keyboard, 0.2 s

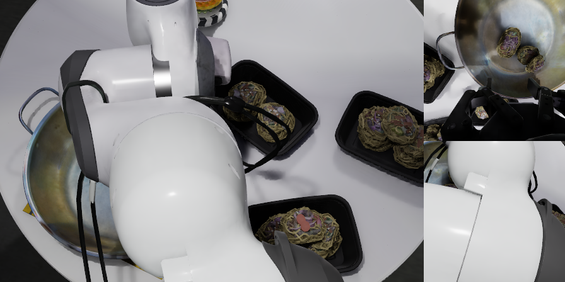R -62 940 521, 0 100 0, -73 0 68, 70. Camera 1105, 0 88 47, 100 0 0

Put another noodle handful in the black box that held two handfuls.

> a16 f13 w15 q4 z18
